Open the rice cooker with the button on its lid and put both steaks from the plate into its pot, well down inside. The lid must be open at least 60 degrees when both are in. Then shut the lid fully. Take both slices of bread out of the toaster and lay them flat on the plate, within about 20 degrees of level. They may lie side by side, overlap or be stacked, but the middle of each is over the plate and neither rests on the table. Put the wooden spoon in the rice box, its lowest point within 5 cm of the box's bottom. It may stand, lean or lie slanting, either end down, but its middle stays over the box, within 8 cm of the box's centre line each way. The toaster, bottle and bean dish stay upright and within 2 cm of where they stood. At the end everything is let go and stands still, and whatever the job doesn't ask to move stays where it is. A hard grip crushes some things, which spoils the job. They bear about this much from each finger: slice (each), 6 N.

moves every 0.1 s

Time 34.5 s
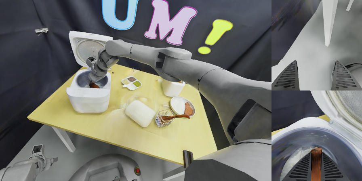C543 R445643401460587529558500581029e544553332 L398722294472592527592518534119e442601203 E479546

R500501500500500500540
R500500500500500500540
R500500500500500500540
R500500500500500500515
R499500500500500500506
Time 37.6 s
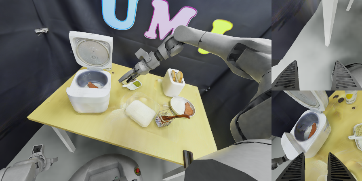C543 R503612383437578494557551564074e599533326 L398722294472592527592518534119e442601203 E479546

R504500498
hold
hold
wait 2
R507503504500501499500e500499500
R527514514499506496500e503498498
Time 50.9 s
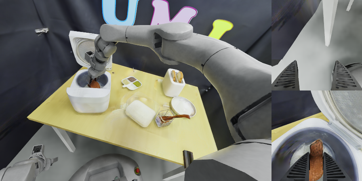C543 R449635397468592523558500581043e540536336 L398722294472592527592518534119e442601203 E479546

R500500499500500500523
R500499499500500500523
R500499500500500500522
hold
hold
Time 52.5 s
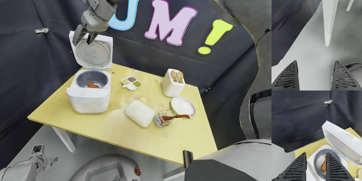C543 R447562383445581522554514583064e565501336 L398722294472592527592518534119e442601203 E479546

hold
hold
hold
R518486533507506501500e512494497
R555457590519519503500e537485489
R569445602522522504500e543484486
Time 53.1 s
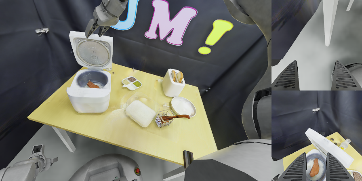C543 R460553404449575542566503575064e572499335 L398722294472592527592518534119e442601203 E479546

R539461553512512504500e525491491
R511486513503503501500
R502499502
R501502501
R501503500
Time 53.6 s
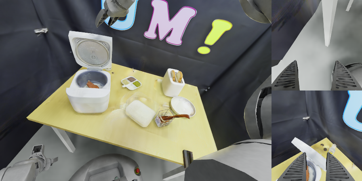C543 R466546413450571550571500571064e577497333 L398722294472592527592518534119e442601203 E479546

R501503499
hold
hold
R500500500500500500460
R500499500500500500460
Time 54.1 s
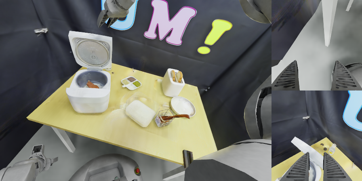C543 R466546413450571550571500571032e577497333 L398722294472592527592518534119e442601203 E479546

R500500500500500500460
R500500500500500500481
R500499500500500500494
hold
hold
R498502505e498502501
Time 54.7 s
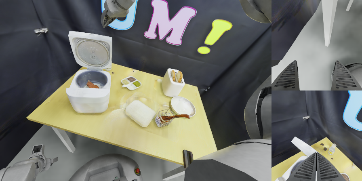C543 R466546413450571550570500571000e576497333 L398722294472592527592518534119e442601203 E479546

R493508515500501501500e490505505
R488519528e480510508
R484528538e470515511
R481534542499501501500e463520512
R481538540e460523510
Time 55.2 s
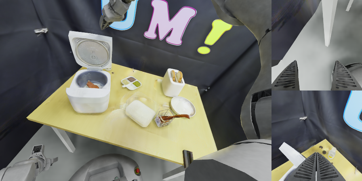C543 R460556429450570550571501570000e565502336 L398722294472592527592518534119e442601203 E479546

R483539535500500499500e461524508
R484536527e465524505
R487530519500499499500e472520503
R492521511e483514501
R496509505e494507501
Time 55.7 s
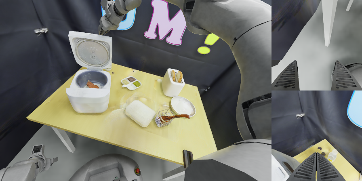C543 R454570440450571550571500571000e551511338 L398722294472592527592518534119e442601203 E479546

R498503502
hold
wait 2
R499501499e504500500
R499501493e510498501
R501501486e517496501
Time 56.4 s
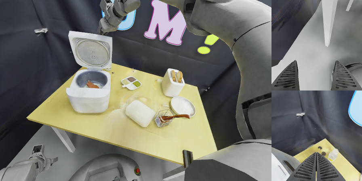C543 R454572438451571550571499571000e553511338 L398722294472592527592518534119e442601203 E479546

R502498479499500500500e522493500
R503497471e526492499
R505497465498500500500e530492498
R508499457497500500500e531492496
R511498454497500499500e532492495
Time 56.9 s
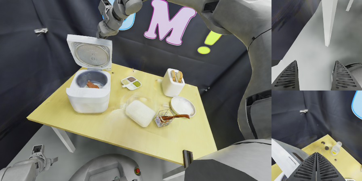C543 R457572421452574548571500571000e566508338 L398722294472592527592518534119e442601203 E479546

R513498453498500498500e530493494
R514498456498500498500e528495493
R513499460498499498500e524496493
R512498469e519497494
R507498480e512498496
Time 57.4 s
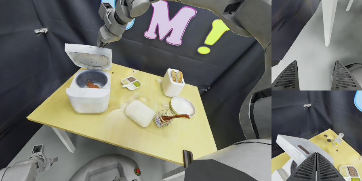C543 R463573403454576546570499571000e577506335 L398722294472592527592518534119e442601203 E479546

R503498491e505499498
R501498497
R501499498
R500499498
R500500498
R500500498
hold
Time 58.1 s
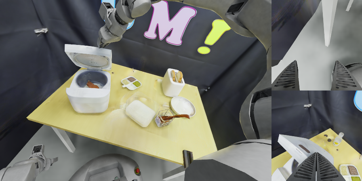C543 R464572401454576546570500571000e578507335 L398722294472592527592518534119e442601203 E479546

R500541477494500494500e491508504
R506616432483500484500e477527511
R506600441486499487500e481524509
R509580444489498489500e485523506
R505540470494500494500e491513503
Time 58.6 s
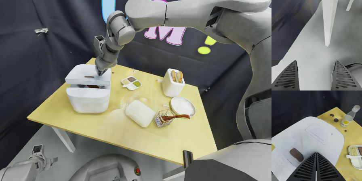C543 R466604382468589533571499570000e572513337 L398722294472592527592518534119e442601203 E479546

R503522481496499497500
R500504498
R500503499
R501502499
hold
R500503500
R500505500
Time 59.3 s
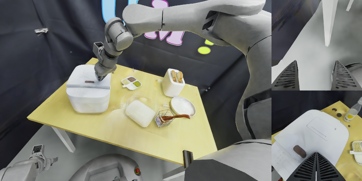C543 R467611377470591529570500571000e571515338 L398722294472592527592518534119e442601203 E479546

R500505501
R500504501
R500504501
R500504501e499494500
R500504501e498493500
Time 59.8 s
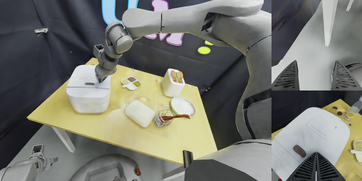C543 R468614376470591529570500571000e571516338 L398722294472592527592518534119e442601203 E479546

R498500502
R498500502
R499501502
R499502502
R499503502
R500504502
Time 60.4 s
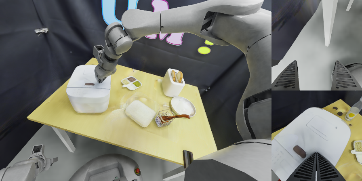C543 R467614376470591529570500571000e571515338 L398722294472592527592518534119e442601203 E479546

R500504502
R500503502e499495500
R500503502e499495500
R500502502
R501502502
